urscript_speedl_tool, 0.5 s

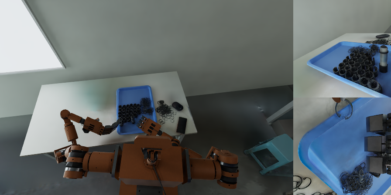R -6 1334 542, 11 98 18, 12 17 -98, 55, tips -131 -50 134, -156 -113 131, -133 -141 130, -109 -166 117. L -382 1218 597, 5 35 93, 93 -35 9, 121, tips -131 37 143, -216 177 107, -192 209 104, -161 233 94. Camera 1399, 0 83 56, 100 0 0

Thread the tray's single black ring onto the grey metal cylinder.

speedl(in_tool([-0.002, 0.003, 0.009, 0.00, 0.00, 0.00]), a=5) # right
rq_move(134) # right
set_thumb([0.000, 0.000, 0.000]) # right
set_index([0.000, 0.000, 0.000]) # right
set_middle([0.000, 0.000, 0.000]) # right
set_ring([0.000, 0.000, 0.000]) # right
speedl(in_tool([0.000, 0.000, 0.000, 0.00, 0.00, 0.00]), a=5) # left
rq_move(0) # left
set_thumb([0.000, 0.000, 0.000]) # left
set_index([0.000, 0.000, 0.000]) # left
set_middle([0.000, 0.000, 0.000]) # left
set_ring([0.000, 0.000, 0.000]) # left
